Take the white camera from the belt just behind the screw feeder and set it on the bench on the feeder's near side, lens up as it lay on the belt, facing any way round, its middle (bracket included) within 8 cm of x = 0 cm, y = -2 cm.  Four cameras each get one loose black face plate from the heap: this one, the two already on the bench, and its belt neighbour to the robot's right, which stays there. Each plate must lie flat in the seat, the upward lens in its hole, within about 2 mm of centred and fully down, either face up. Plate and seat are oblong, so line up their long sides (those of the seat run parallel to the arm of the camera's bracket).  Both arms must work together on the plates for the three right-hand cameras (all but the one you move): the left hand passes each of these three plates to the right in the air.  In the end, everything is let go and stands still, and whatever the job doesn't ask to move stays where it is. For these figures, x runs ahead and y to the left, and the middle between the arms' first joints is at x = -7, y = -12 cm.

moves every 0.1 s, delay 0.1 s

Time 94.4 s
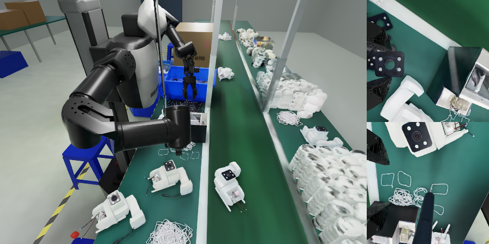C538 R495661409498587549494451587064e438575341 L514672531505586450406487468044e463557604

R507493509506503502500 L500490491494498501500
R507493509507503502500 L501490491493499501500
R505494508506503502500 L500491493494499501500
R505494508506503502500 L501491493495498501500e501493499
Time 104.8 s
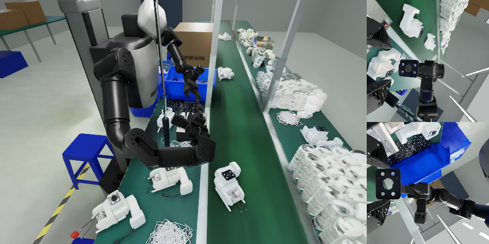C538 R515638457496511599550414512053e458609359 L516639479505509401416446491053e470583600

R498503485495500497500 L498503507505500498500
R497503485495500497500 L498503508505500498500
R496503486495500496500 L499503508504501498500
R496503485496500496500 L500503508504501498500
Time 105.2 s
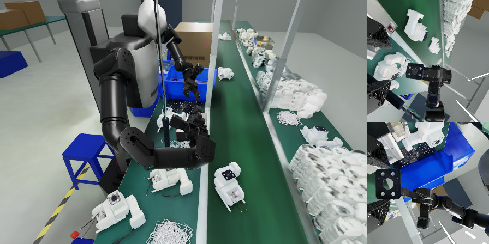C538 R514639451496518598546413517053e456606356 L515641482505515401415448488053e469579601

R496503485496500497500 L500503507505500498500
R497504486496500497500 L500502507505500498500
R496503486496500497500 L499502507505501497500
R495503486495499497500 L500503508505501497500
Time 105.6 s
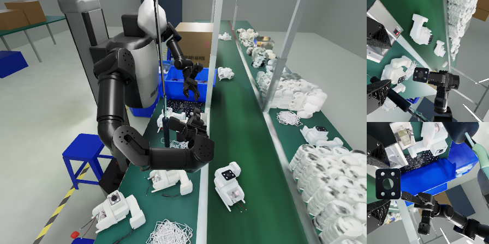C538 R512640446496523597541412523053e453603353 L515642485505521402414451485053e469576602

R494503486495499497500 L499502508504500498500
R494503486495500496500 L500502508505500498500
R494503485496500497500 L499503507505501498500
R494503486496499497500 L499503507505501498500
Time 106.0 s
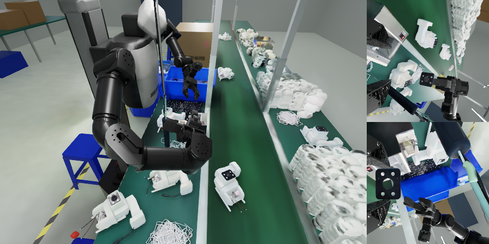C538 R509641440497530595536411529053e450599351 L514644488505528404413455482053e468572603

R495504486496499497500 L500503507505500498500
R497502491497500498500 L500501505503500498500
R496503491497500498500 L500501505503501498500
R494503488496499497500 L500503507504501498500
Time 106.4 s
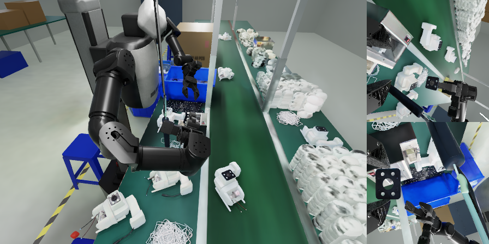C538 R508641436497535594532412534053e448597349 L514645490506533406412458480053e467569603

R493503486495499497500 L500503508504501498500
R494503487495499497500 L499503508505501498500
R493504487495499497500 L499503508505501498500
R493503486496499497500 L500502507505501498500
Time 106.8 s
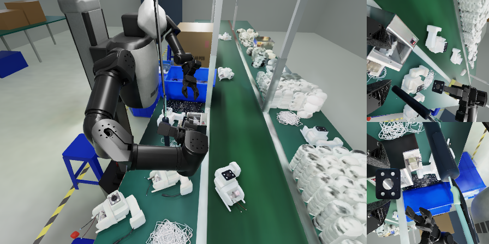C538 R505643431497541591528413540053e445593347 L514647493505538408411461479053e466566603

R493503486496499497500 L500503507505500498500
R493504487495499497500 L500503507504500497500
R492503487495499497500 L499504508504501498500
R492503487496499497500 L499504508505501499500
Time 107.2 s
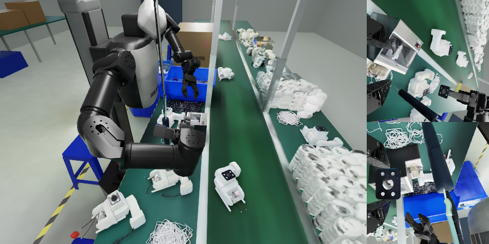C538 R502644426497547588523414546053e442589345 L514648496506544410409465477053e466563604

R492503487496498497500 L499504508505501498500
R492504487495498498500 L500502507505501497500
R493503487495499497500 L499503508505501498500
R492503487496499497500e493480495 L500503508504501498500
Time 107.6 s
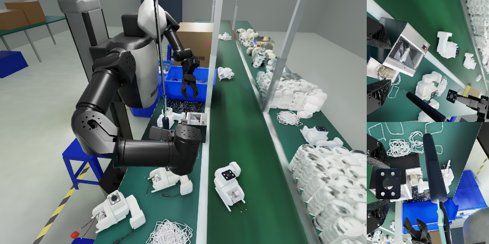C538 R499645420497552585518416552053e440585343 L513650499506550414408468475053e465560603

R491504487496499497500 L500504508505501498500
R491504487495498498500 L500504508505501498500
R491504487495498498500 L500503507505501498500
R492503488495498497500 L500504508505501498500
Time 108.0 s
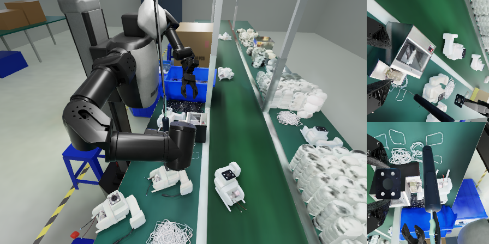C538 R496646415498557582513419557053e437577342 L512652502506555417408472474053e464558603

R491504487494498497500 L500503508504502498500
R491504487495498497500 L500504508505501498500
R491504488495498498500 L500503508505501498500e502490498
R490503488495498498500 L499503507504502498500e503490498
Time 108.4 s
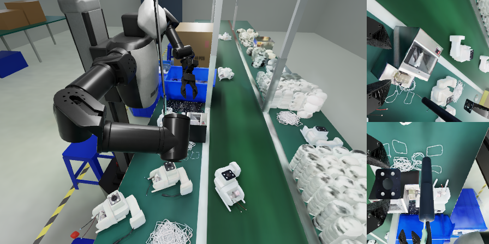C538 R492647411498563578507423563053e434568341 L512654505506560421407476474053e464556603

R490503488496498498500 L498505508505502499500
R488505487495498498500 L499505508505501499500
R489505488495498498500 L499504508505501498500
R489503488495498498500 L498505508505501499500
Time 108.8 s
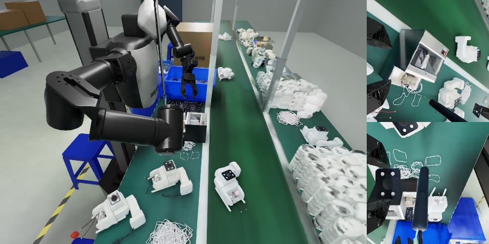C538 R489648406499568573503427568053e432558341 L512656508506565425406479474053e465553603

R491503488495498497500 L498505508505501499500
R491503488495498498500 L499504508505502498500
R490503489496498498500 L499504508505502499500
R491503488496497498500 L499505508504501499500
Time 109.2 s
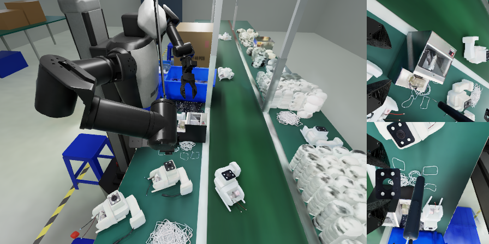C538 R485649401499573569498431573053e430549342 L511658511506570429405483475053e464551602

R490503488495497498500 L499505508504501498500
R491503488495498497500 L498506509505501499500
R490503488495498498500 L497506509505502499500
R489503488495498498500 L499505508505502499500
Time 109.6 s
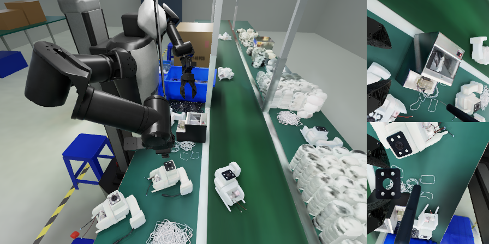C538 R481650397499577564493436577053e428543344 L511660515506574434404486475053e464550602

R491502490496498498500 L499505508505501499500
R490502489496497498500 L499504507505501499500
R491503489495497498500 L498505508505502499500
R490503489495498498500 L499505508505502499500
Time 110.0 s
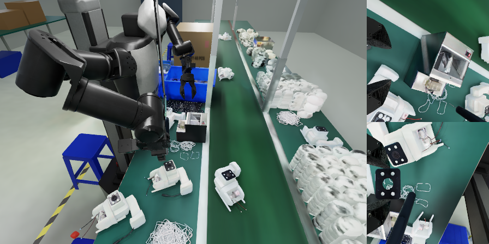C538 R477651392499581559488442580053e425538346 L510662518506579439404489476053e464549602

R490503489496498498500 L499505509505502499500
R489503488495497498500 L499505508504502498500
R490503488495497498500 L499506508505501499500
R491502490496498498500 L498506508505501500500
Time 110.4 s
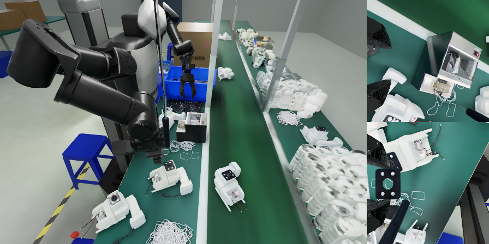C538 R473653388499585553483448584053e422534348 L510664521506583444403492478053e465549602

R491502491496498498500 L499504506504502499500
R490503490496497499500 L499505507504502499500
R490503489495497499500 L499506507504502499500
R490503489495497498500 L499506507505502499500
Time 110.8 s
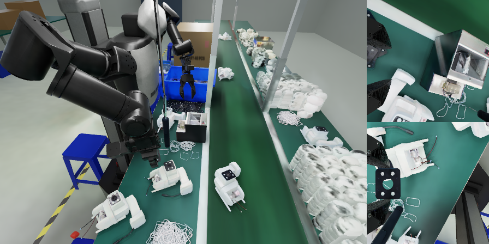C538 R469654384499588547478454586053e420531351 L510667525506586449402495479053e465549602

R490503489495497498500 L498506507505502499500
R489503489496498498500 L499505507504502499500
R491502490496498498500 L499505507504501499500
R490503491496498499500 L499506507504501499500
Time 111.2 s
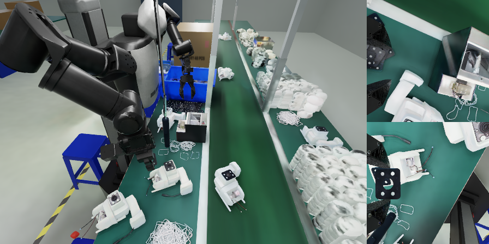C538 R465655380500591542473460588053e417527353 L509669528506589455402497481053e466549602

R490503490495497499500 L498506506504502500500
R489503489495497499500e498490507 L498507507505502500500
R489503490495497498500e498489508 L499506507505502499500
R487504489495497499500 L499506506504502499500
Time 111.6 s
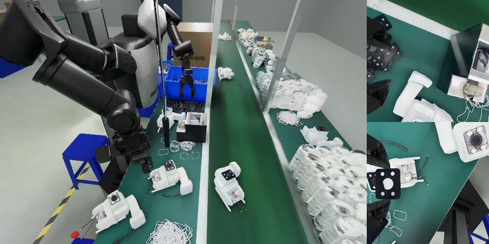C538 R462656376501594535468467589053e415524356 L509672531506592461401499483053e466551602

R487503490496497500500 L499507507505502500500
R490503491496498499500 L499506506504502500500
R490503491496498499500 L499505504503502499500
R489503491496497499500 L499507507504502500500
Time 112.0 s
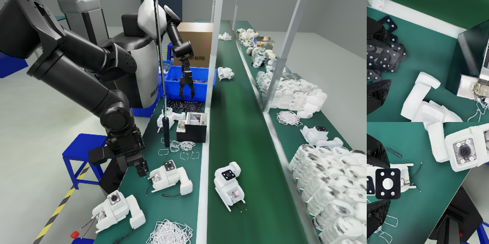C538 R457657372501596529464473589053e414522358 L509675534506594467401501486053e467553602

R489503490495496499500 L499508507505502500500
R489504490495497499500 L500508506505502499500
R489504490495497499500 L499507505504502499500
R489503490495497499500 L499507506504502500500
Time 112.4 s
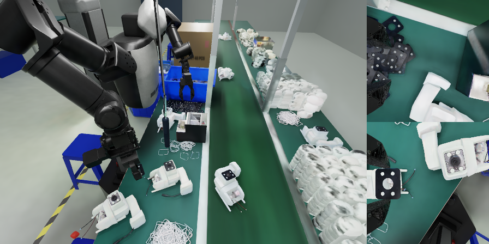C538 R453659368501597523459480589053e412520360 L508678537506596473401503489053e468557602

R491502492496498499500 L499506506504502500500
R490503492496498500500 L499507504504502500500
R489504491496497500500 L499509504504502500500
R488505491496496499500 L499509503504502500500
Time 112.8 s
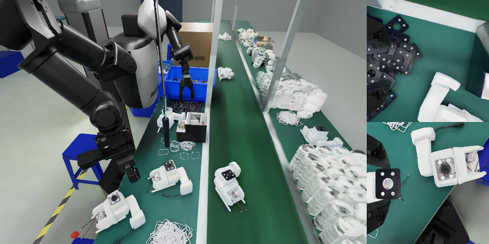C538 R449660364501599516455486588053e411519362 L508681540506598479400504491053e469561603

R487505491495497500500 L499509504504502500500
R487504492495497500500e505495503 L499509503504501500500
R489504492496497500500e505495502 L499508504504501500500
R487504493497498501500 L499507502503502500500
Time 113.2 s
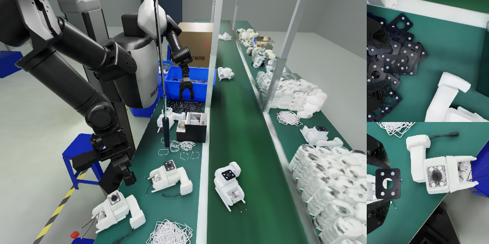C538 R445662361502600510451493587053e411517363 L508685542506599486400505494053e469568603

R492502495 L499505502
R493503495498499500500 L499505501502501500500
R494504494497498500500 L500506502503501500500
R493504495497498500500 L498507499502501501500
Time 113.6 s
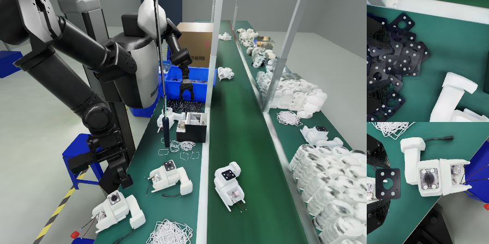C538 R442663359502600506449496586053e411517363 L509687544506599490400505496053e469572602

R493504497497498500500 L499506500502501501500
R493504497498498501500 L499506501502501501500
R494504498498498501500 L499506501502500500500
R495504496 L498505501502500500500
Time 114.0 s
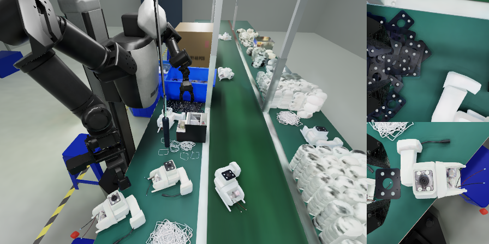C538 R440664357502600502446499584053e412517362 L509689544505600493400505498053e469578602

R495503498499499500500 L498504501
R495503496498499500500 L499504500502501501500
R495503496e507499498 L501504501e498513498
R495503497499499500500e507499498 L499505499501501500500
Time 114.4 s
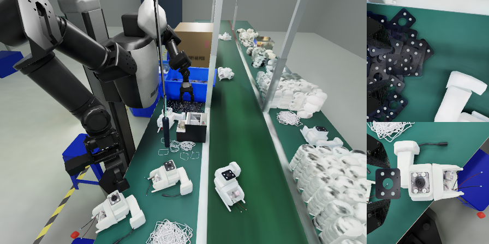C538 R439666356502600500445501583053e412518362 L509691544505600495400505499053e468582601

R495503496498498501500 L499505502
R494503496 L499504501502500500500
R496503497498498500500 L499504502
R496503496 L499504499501501501500
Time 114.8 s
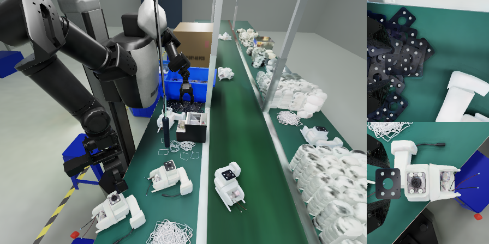C538 R438667355502600498443503582053e414518361 L508692545505600498400505500053e468585600

R495503498499499500500 L501504501502501500500
R496502498 L500503501
R497501498
R498500498
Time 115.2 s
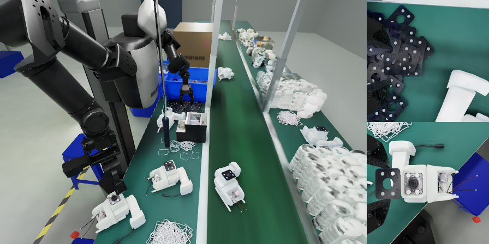C538 R436668354503600496442504581053e414518361 L508694545505600499400505501053e468588600

R499500498
hold
R499500498
hold
hold
